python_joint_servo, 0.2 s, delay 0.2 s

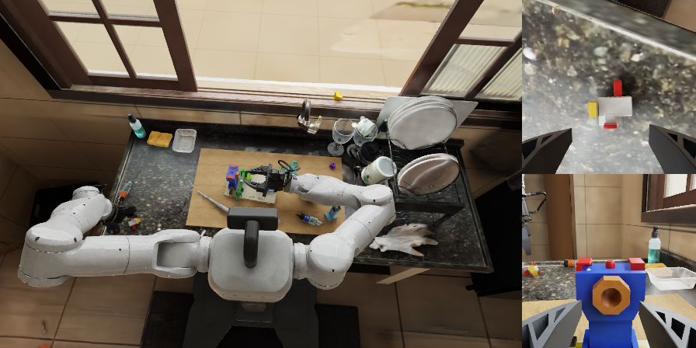R joints -16 -44 -29 -93 74 -38 26, 386 49 113, 13 99 1, 99 -13 -1, 42. L joints 70 43 -23 -115 61 -35 9, 186 514 84, 17 -6 -98, -32 94 -11, 66. Camera -178 -25 1209, 47 2 -88, 6 -100 1
right.servo_j([-0.278, -0.775, -0.500, -1.623, 1.284, -0.662, 0.445])
right.gripper.move(0.042)
left.servo_j([1.229, 0.749, -0.399, -2.001, 1.066, -0.605, 0.164])
left.gripper.move(0.066)

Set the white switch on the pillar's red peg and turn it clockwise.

left.servo_j([1.246, 0.692, -0.391, -1.989, 1.029, -0.577, 0.103])
left.gripper.move(0.067)
